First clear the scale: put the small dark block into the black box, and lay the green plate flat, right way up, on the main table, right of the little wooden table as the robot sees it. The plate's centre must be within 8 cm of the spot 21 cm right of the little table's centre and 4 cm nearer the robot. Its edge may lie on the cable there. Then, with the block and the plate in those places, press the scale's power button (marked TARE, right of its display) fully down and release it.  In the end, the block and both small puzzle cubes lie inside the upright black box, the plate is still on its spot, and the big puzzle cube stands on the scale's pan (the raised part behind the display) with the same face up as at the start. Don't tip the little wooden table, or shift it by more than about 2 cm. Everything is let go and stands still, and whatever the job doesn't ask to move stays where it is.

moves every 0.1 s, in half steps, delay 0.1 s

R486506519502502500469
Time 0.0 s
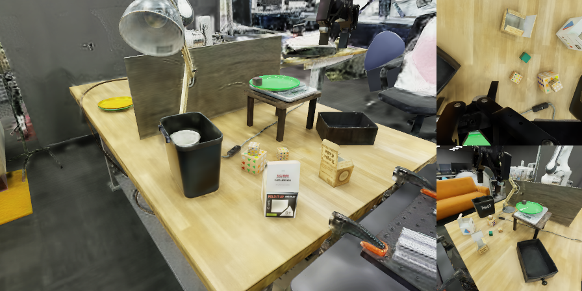C530 R569535431492597478425479438089e616427342

R471512537502504500469
R442522574505508497471
R416532604509514494481
R395542629512520491491
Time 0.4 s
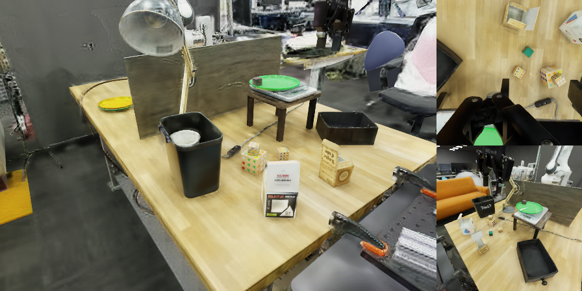C530 R566536436492598480424481438063e613428346

R384550644514524491500
R380552651514526491500
R378552656514528489500
R381550657516528490500
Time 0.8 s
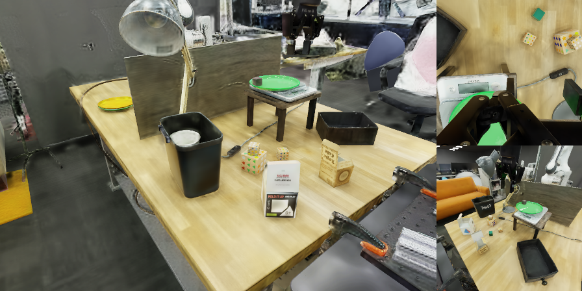C530 R554541452494599488418488444057e603431358

R379550659516526490500
R391546647512522491500
R400542634510520492500
R423534607507514494500
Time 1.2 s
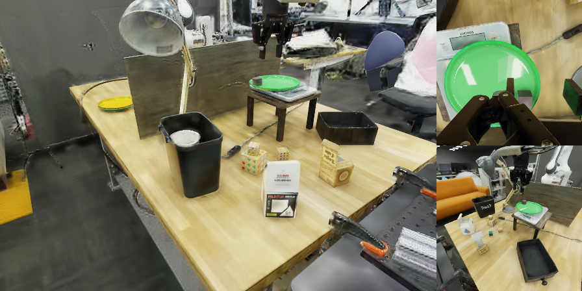C530 R536548475498600498411497455057e587443373

R440524581503510495500
R463512547499508496500
R479502525498506498500
R490496512
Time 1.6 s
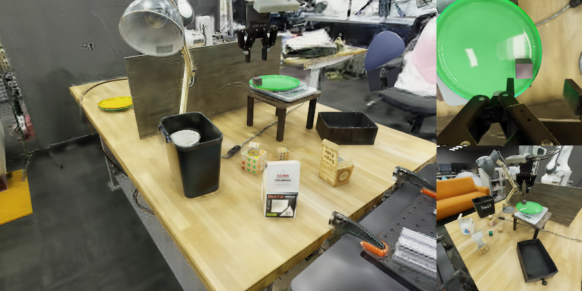C530 R527553487500600502409501458057e580453382

R497494505
R500496500
hold
hold
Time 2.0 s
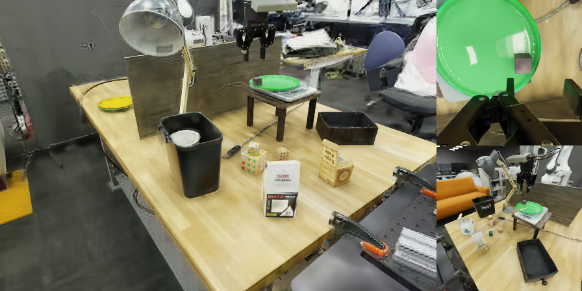C530 R527552488500600502409501459057e579454383

hold
hold
hold
hold
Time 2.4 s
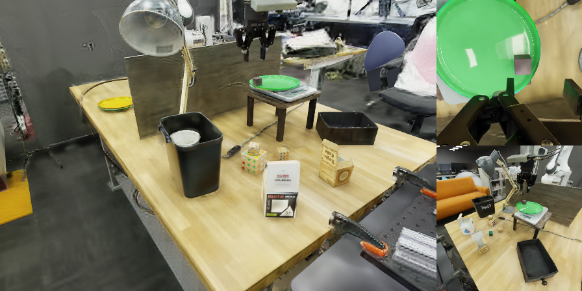C530 R527552488500600501408500460057e579455383

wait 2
R504520507500494500500
R503544514500490500500
R508568517500484500500
R510582518502482502500
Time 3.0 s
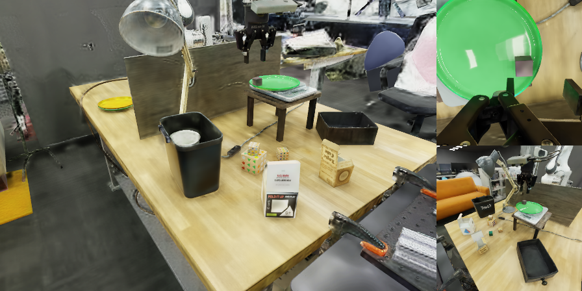C530 R527554488501600500409501460057e579456384

R506580517502484502500
R501572512503488503500
R500556502503492503500
R501544496505492505500
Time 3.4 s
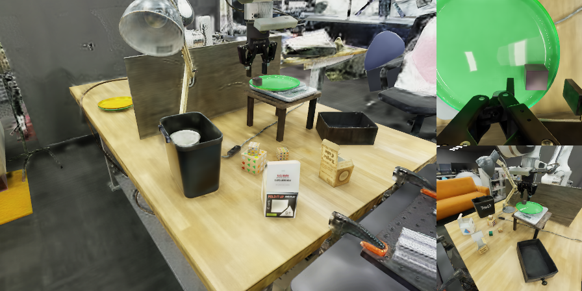C530 R529565489502600499411501455057e577460387

R501526494505494505500
R500514492503494505500
R499504494503494503500
R499502494503494503500
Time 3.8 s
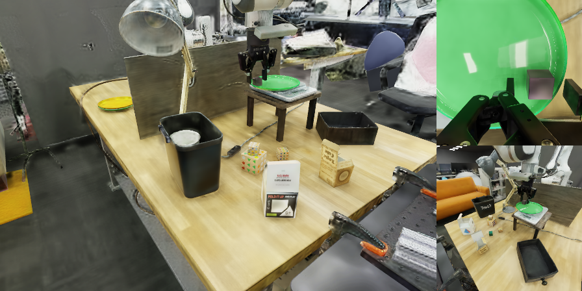C530 R530571489502600499411502455057e576462388

R499500494503494503500
R499500494503494503500
R499500494503494503500
R501498494
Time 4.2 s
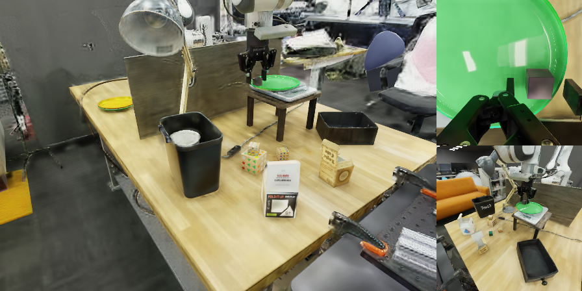C530 R529571490502600500411501454057e576462388

R503496493
R503494495
R503494495
R502496498
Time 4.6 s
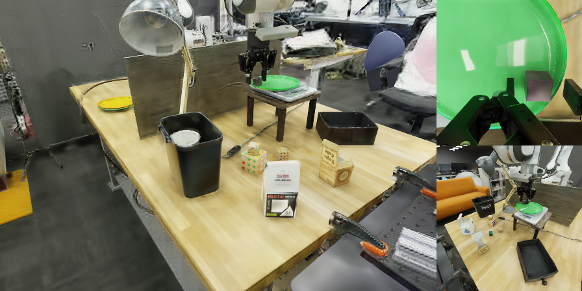C530 R529571489500600501412501452057e577461388

hold
hold
R500504502
R501502504
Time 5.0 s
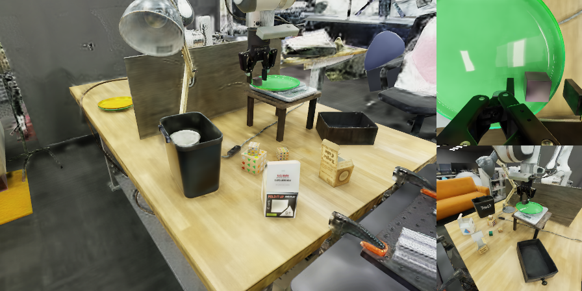C530 R530571488500600500412500452057e577460387

R499502504500500500460
R499502504500500500460
R499502504500500500460
R499502504500500500460
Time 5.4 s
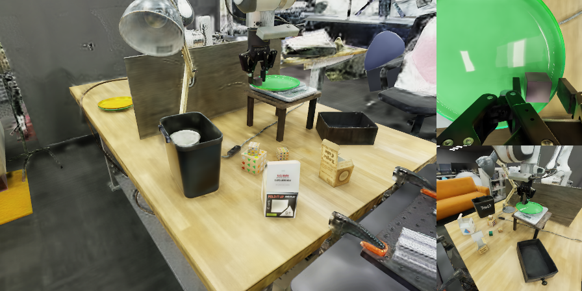C530 R530571488500600500412500452040e577460387

R499502504500500500465
R498502502500500500474
R498502502500500500475
R498502502500500500475
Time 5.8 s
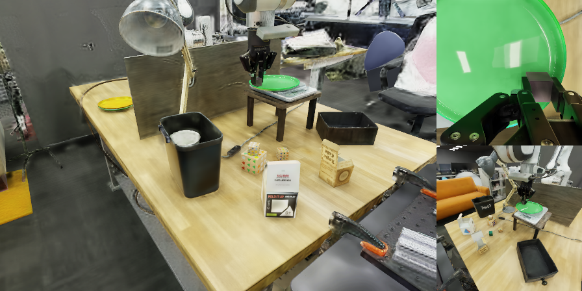C530 R530571488500600500412500452026e578460387

R498502502
R498502502
R498502502
R498502502
R498478502
R498456502
R534432495500504500490
R572414482498508498490
R626430466497514497490
R665452450495518497490
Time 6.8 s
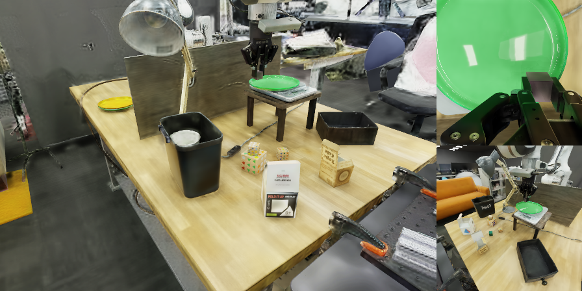C530 R533564491499600502411500454026e580457386

R689478436495522497490
R691494430498524498490
R687500428498528498490
R682500425500530500490
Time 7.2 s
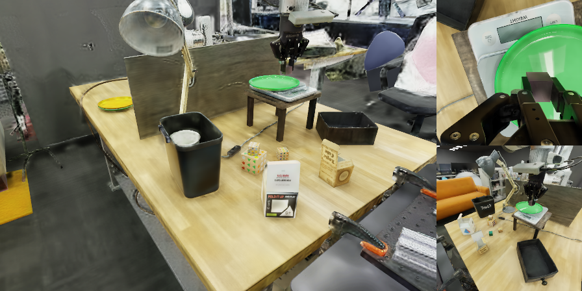C530 R555561489500600501407501463026e588449382

R676498427500530500490
R675498429500532502490
R666520433500532502490
R658542437500534502490
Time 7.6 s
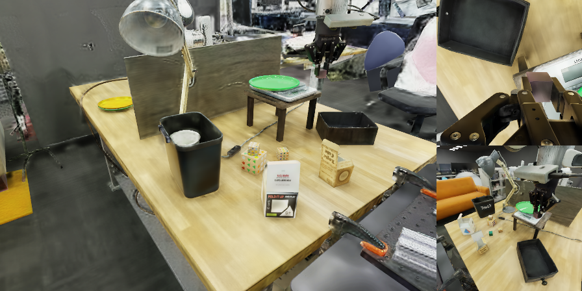C530 R583563483501600500402501478026e596442377

R627582444500532502490
R598614452500530502490
R568624463500524502490
R550628475500520500490
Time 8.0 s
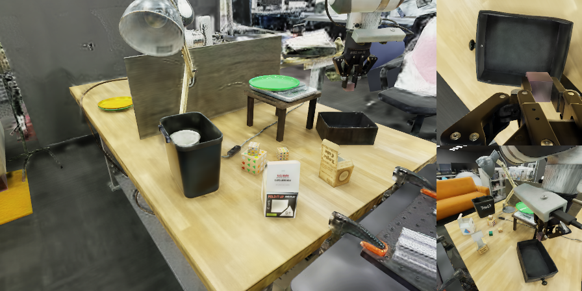C530 R606575476501600500400501496025e601442379

R533602484500514500490
R523576491502508500490
R512540497
R504512499
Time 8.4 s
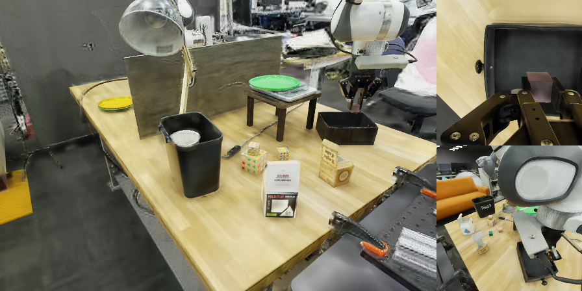C530 R612591473502600500400502503025e600448386

hold
R498490500
R498490500
R498490500
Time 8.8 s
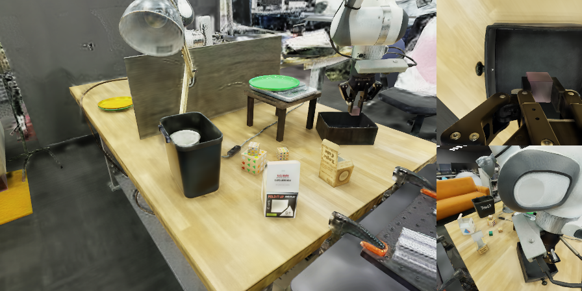C530 R613593473502600500400502503025e600449387

R500492498
R500492498
R500492498
R499494496
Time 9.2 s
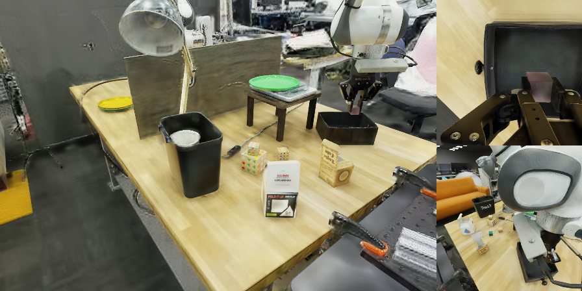C530 R613592473501600501400501503025e600449387

R499498494
R500500492
R500502492
R500502492
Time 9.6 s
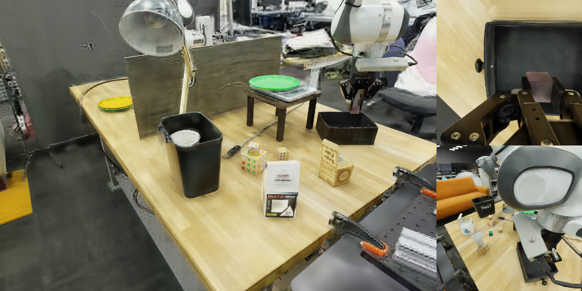C530 R613592473501600501400501503025e600448387

R499520504
R498540517
R498566519
R502590520
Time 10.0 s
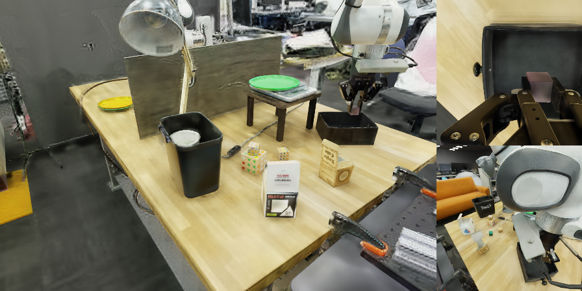C530 R612593472500600500400500503025e600449387

R505598521
R505596523
R506582519
R507566513
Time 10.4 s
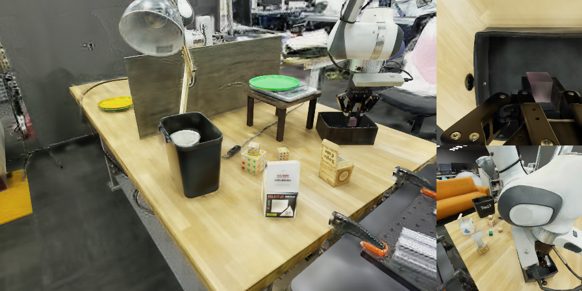C530 R612602472500600500400500504025e600454392

R507546513
R505530515
R502518518
R502514518
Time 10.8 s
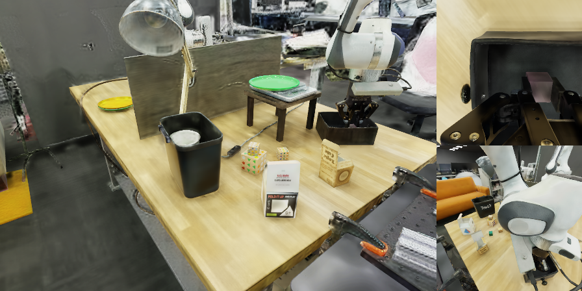C530 R613609471501600500400501504025e599458396

R501514516
R502514510
R501510506
R500506502
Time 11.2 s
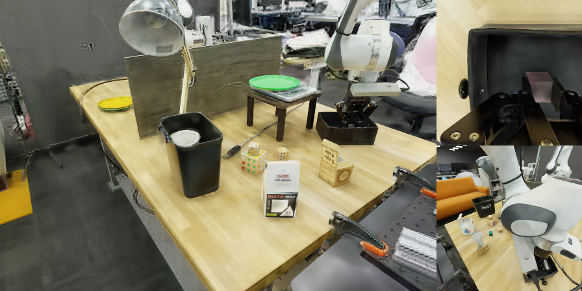C530 R613610473501600501400501503025e599459397

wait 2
R500494498
R500496498
R500496498
R500496498
R500496498
R500496498
R500496498
R500496498500500502517
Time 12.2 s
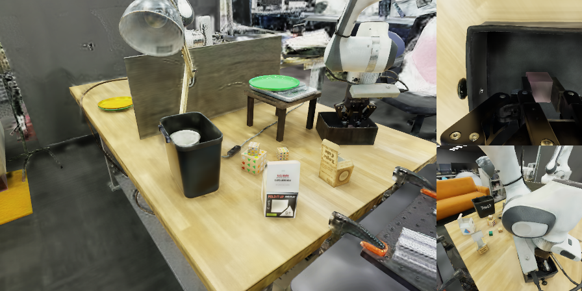C530 R613611474501600501400501503025e599460397

R500496498500500502517
R499496496500500502517
R499496496500500500510
R499498496
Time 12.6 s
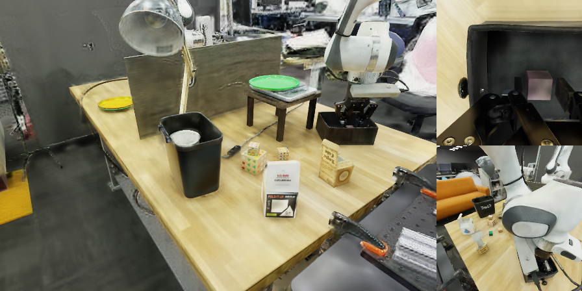C530 R613611474501600501400501504042e599460397

R499498494
R499500494
R499500494
R499500494
hold
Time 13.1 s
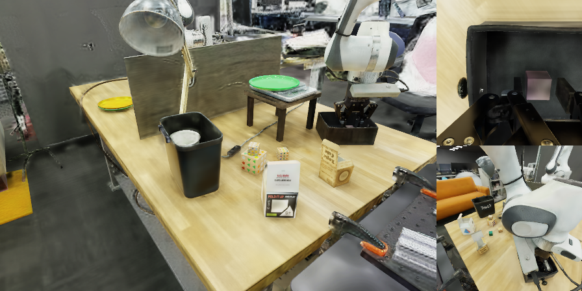C530 R613611474501600501400501504043e599460397

hold
hold
R500478500
R500458502
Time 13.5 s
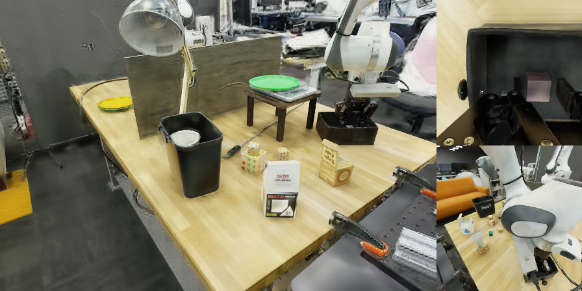C530 R613611473500600501400500504043e599459397

R502416500
R503380497
R492350493497502503500
R482332492495506507500
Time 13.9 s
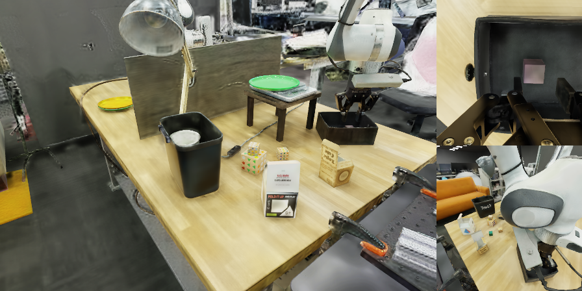C530 R612600475500600503400500502043e600454392

R463330492498512519500
R451332492500516527500
R426350498500522539500
R405368504503528551500
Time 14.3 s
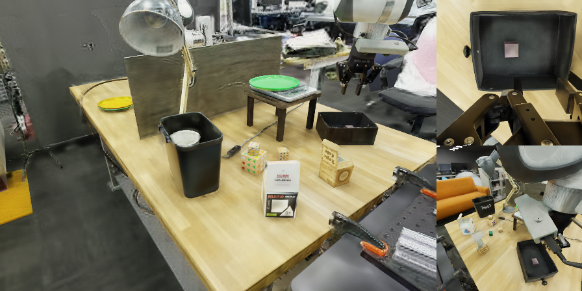C530 R608579477493600504400493505043e603443381

R380404514504530554500
R363434522504526554500
R370468524501520543500
R381490526501514533500
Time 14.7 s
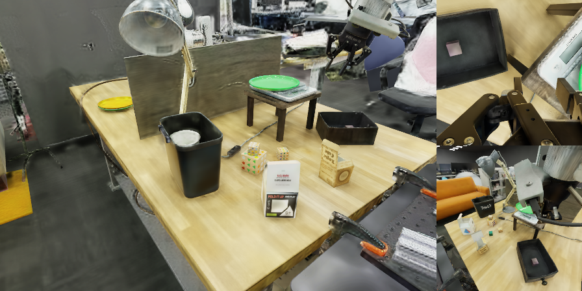C530 R588560479466593511409464520043e607436371

R411500526501510522500
R435504531501506514500
R468508532502504508500
R486510532
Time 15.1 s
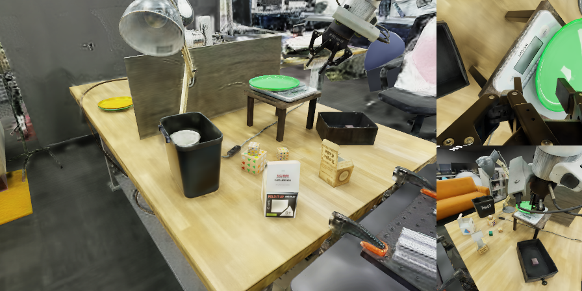C530 R573558479455588513415453524042e605436371

R499512531
R501510531
R502510528
R502510526
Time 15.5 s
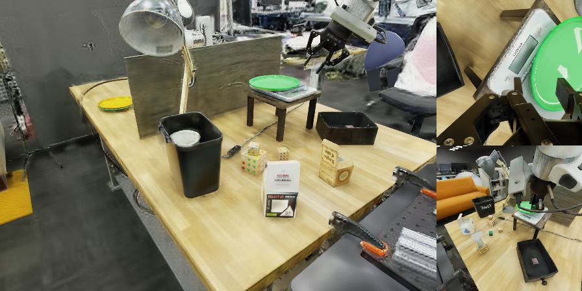C530 R572558480454588514416452524042e605437372

R502510518
R500506510
hold
R498496498
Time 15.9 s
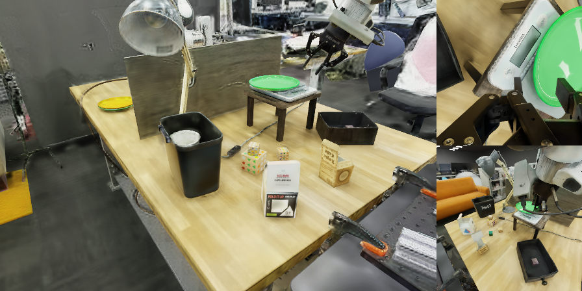C530 R573560483454588514416452524042e604438375

R497494495
R499494494
R501496494
R501496494
R501496494
R501496494
R501496494
R501496494
R501496494
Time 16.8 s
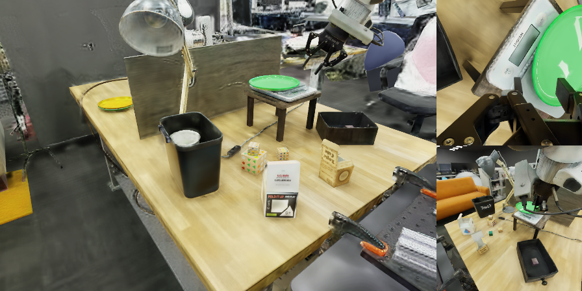C530 R572560484454588514416452524042e604439375

R500498492
R500500492
R501500494
R499500496
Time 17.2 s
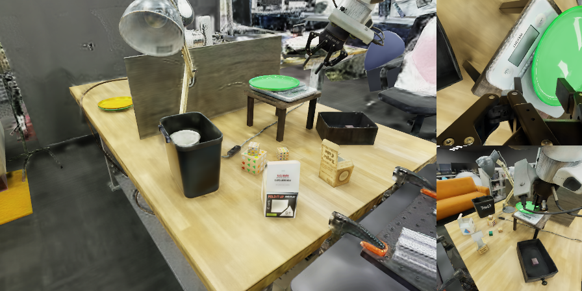C530 R573559483454588515416452524042e604438374

hold
hold
hold
R484524503498500500479
R469546509498500500479
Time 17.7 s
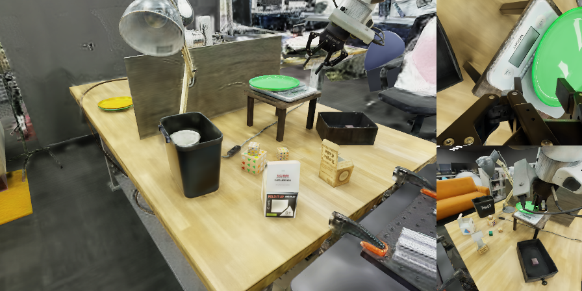C530 R572559483454588514416452524041e604438374

R458568513500500498482
R454588522500500498492
R464584530
R471574535
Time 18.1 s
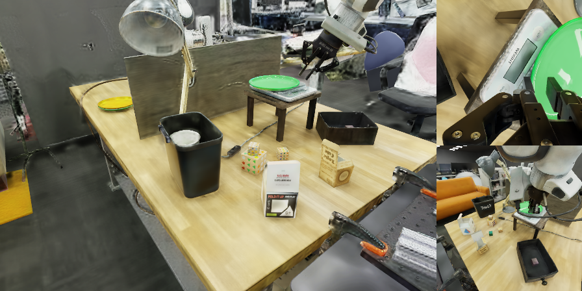C530 R567564481452587512417451525021e603440376

R483550536505502495500
R491530535505502495500
R497518531505500497500
R498512529505500497500
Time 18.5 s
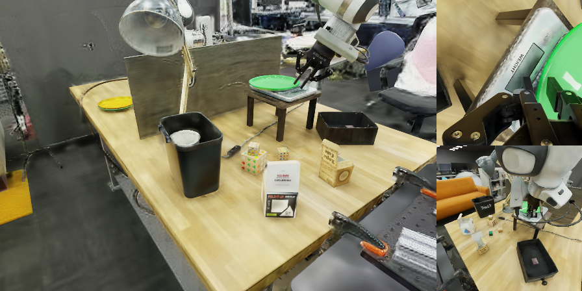C530 R564572482453587512416452526022e600444381

R498512527505500497500
R499514525505502497500
R498514521
R499514515
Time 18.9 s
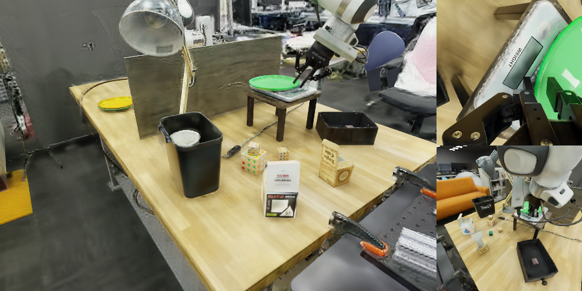C530 R564572484453587513416451525022e600444382

R500508508
R501502504
hold
R502496500
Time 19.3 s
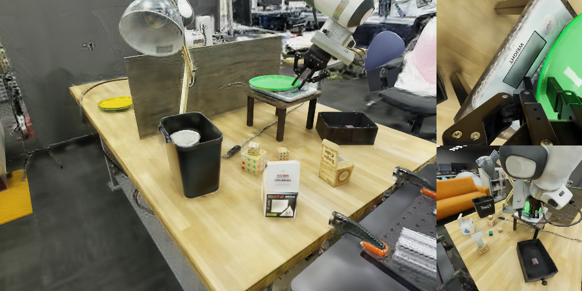C530 R564574486454588514416452525022e599446383

R502496498
R502496498
R501496496
R499496496
R499496496
R499496496
R499496496
R499496496500498500479
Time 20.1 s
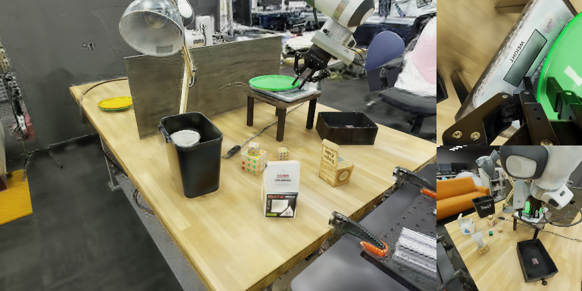C530 R564574486454588515416452525022e598446383

R499496496500498500479
R499496496500498500481
R497498495498500500491
R500508492498500500494
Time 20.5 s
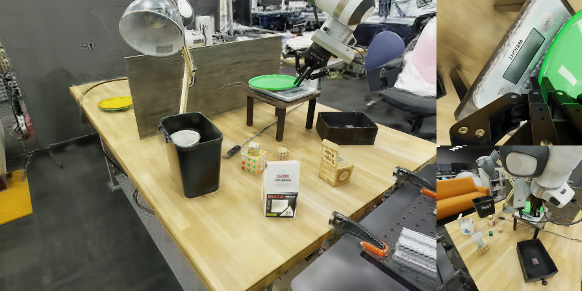C530 R564572486454588515416452524007e599445383

R502510491496500499495
R502510491496500499495
R502510491
R502510491
R503510493
R503508495
